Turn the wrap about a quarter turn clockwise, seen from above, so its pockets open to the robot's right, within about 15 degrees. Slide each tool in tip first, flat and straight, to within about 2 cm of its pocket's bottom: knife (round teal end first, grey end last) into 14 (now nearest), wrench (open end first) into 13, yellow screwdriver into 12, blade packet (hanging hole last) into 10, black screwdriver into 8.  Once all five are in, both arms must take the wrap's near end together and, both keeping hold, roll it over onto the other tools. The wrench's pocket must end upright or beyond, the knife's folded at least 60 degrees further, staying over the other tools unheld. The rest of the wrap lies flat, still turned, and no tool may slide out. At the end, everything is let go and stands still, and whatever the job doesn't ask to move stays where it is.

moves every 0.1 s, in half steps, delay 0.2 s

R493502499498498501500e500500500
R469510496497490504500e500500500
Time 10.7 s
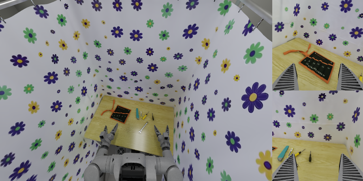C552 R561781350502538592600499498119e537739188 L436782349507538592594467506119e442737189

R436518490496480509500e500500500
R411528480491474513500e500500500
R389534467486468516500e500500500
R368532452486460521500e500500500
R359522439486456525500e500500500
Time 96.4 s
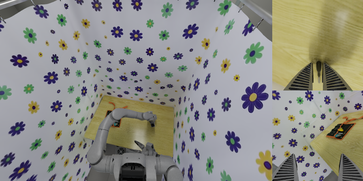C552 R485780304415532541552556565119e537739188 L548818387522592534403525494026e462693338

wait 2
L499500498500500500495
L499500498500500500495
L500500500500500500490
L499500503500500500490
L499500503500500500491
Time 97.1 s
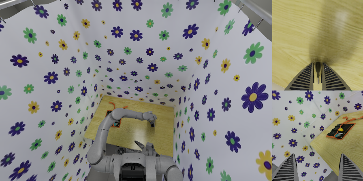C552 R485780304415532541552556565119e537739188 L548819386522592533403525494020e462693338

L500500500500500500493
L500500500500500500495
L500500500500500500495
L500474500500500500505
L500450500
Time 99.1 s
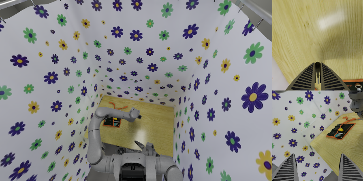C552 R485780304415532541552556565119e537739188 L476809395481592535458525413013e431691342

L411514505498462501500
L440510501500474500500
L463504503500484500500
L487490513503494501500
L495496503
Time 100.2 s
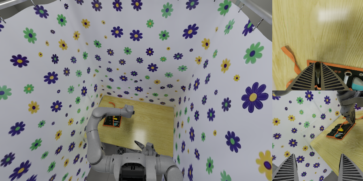C552 R485780304415532541552556565119e537739188 L454812397471592526490524403013e426692342

hold
L492510497500502500509
L487518496502504499500
L482522496
L479520502e490496498
L471514506e489488496
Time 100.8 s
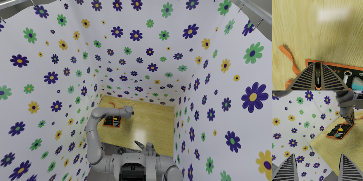C552 R485780304415532541552556565119e537739188 L452814396471592526489524404013e424692341

L470502511
L462502508
L455504505
L457500508
L461500511
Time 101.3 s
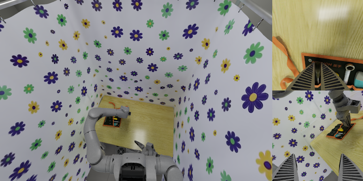C552 R485780304415532541552556565119e537739188 L443817396471592526489524404013e419691340

L478498509
L481498507
L479500508e493484495
L481500507e496482496
L488494508
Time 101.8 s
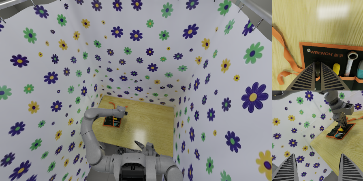C552 R485780304415532541552556565119e537739188 L434818397471592526489524404013e413690338

L489498505
L490500503
L491500505
L491500505
L491498505
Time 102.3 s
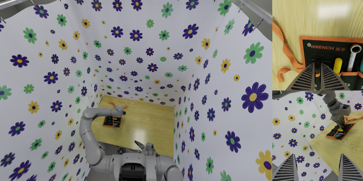C552 R485780304415532541552556565119e537739188 L430818398471592526489524404013e411687337

L493498504
L497498504
Le504488500
L504500503e507488501
L507498505
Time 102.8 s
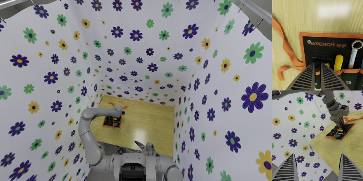C552 R485780304415532541552556565119e537739188 L427818398471592526489524404013e410686337

L506500504
L505500502
hold
hold
hold
hold
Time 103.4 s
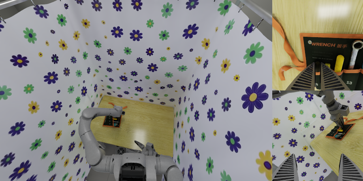C552 R485780304415532541552556565119e537739188 L428818398471592527489525404013e411685337

hold
L500498500500500500514
L498498501500500500508
L503476492499500498500
L506454481498500496500
L489448470486502476500
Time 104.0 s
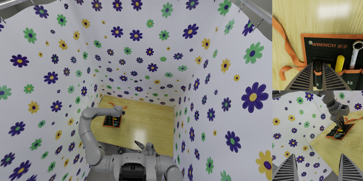C552 R485780304415532541552556565119e537739188 L428817399472592527488525404022e409684335

L469450466477504458500
L461440477476502447500
L458440479475502446500
L457448481477500451500
L459458481481500458500
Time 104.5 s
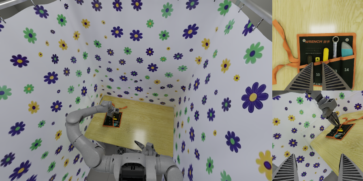C552 R485780304415532541552556565119e537739188 L424807390501600510490510401022e392675322

L473474482485500470500
L479488486490500480500
L493496490495500491500
L497500495
L503500496
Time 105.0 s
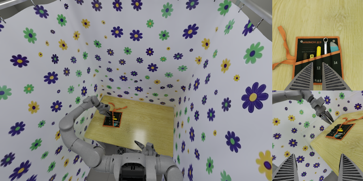C552 R485780304415532541552556565119e537739188 L416799387529596497490499400022e383679314

L503500496
L503500496
L503500496
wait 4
L499522498500500500512
L499544498500500500512
L497554499498500501508
L497550499
L500538500
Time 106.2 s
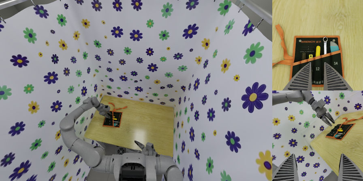C552 R485780304415532541552556565119e537739188 L416804386529595496490499400032e383681315

L500530500
L499526503
L499522503
L501514502
L501512502
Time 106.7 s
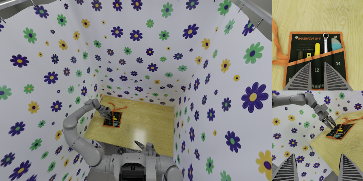C552 R485780304415532541552556565119e537739188 L416813386529596495490498400033e385685318

L499512503
L499512503
L500512504
L500508504
L499506503
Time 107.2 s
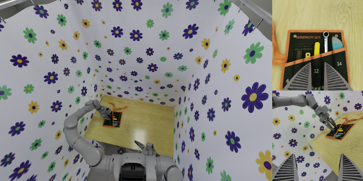C552 R485780304415532541552556565119e537739188 L416816386529596495490498400033e385687319

L500506504
L500504504
hold
hold
hold
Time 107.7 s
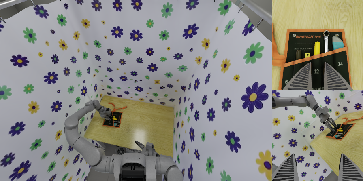C552 R485780304415532541552556565119e537739188 L416818386529596495490498400033e386687320

hold
L501500502502500499492
L500500500500500500492
L499500498500500500484
L499500498500500500485
L499500498500500500488
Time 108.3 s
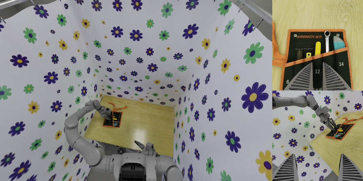C552 R485780304415532541552556565119e537739188 L416818386529596496490498400021e386687320

L500500500500500500489
L500500500500500500494
L500500500500500500494
L503494501500502500494
L507488501
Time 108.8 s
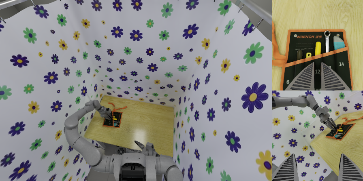C552 R485780304415532541552556565119e537739188 L416818386529595496490498400016e386687320

L526490503500504500490
L538496503500506500490
L539498502
L528500502
L521502503500504500490
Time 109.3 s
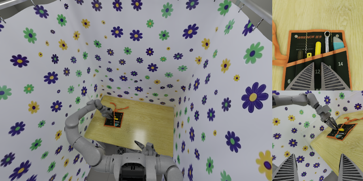C552 R485780304415532541552556565119e537739188 L421816387529596495487498401016e387687321

L520504503
L519506502500504500490
L516504501
L514504502500504500490
L514504502
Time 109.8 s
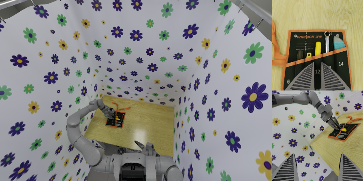C552 R485780304415532541552556565119e537739188 L426817387529596494484498401016e389687323

L513502503
L510502502
L510502502
L507502501
L505500502
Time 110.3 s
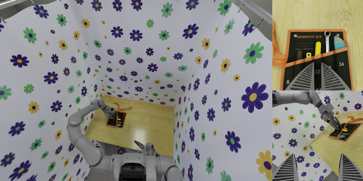C552 R485780304415532541552556565119e537739188 L428817387529596493483498402016e390687324

hold
hold
hold
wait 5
L498500501500502500515
L498500501500502500515
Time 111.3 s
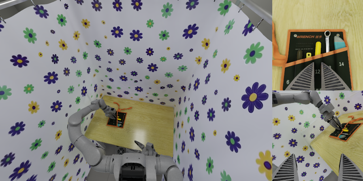C552 R485780304415532541552556565119e537739188 L429817387529596493483498402016e390686324

L487480493505500506512
L478460484510500511500
L466458468520496526500
L473472473518496522500
L477466463525496528500
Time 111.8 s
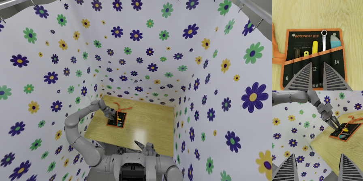C552 R485780304415532541552556565119e537739188 L426814384522597497483501401028e386683319

L461472455532496537500
L471464447534496536500
L481468467524496526500
L487478479515498517500
L490490494509500509500
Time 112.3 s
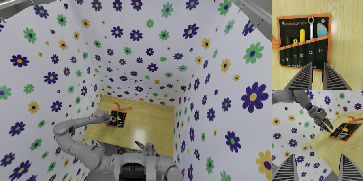C552 R485780304415532541552556565119e537739188 L419808371494598520484519403028e378677307

L497496499
L498498505
L498498505
L498498505
L498498505
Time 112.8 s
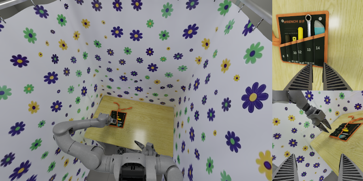C552 R485780304415532541552556565119e537739188 L418806368489596524484523404028e378676306

hold
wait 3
R496496502e499502503
R488490508504498503500e499514507
R476482519507496505500e500530518
R464476527511492508500e502548530
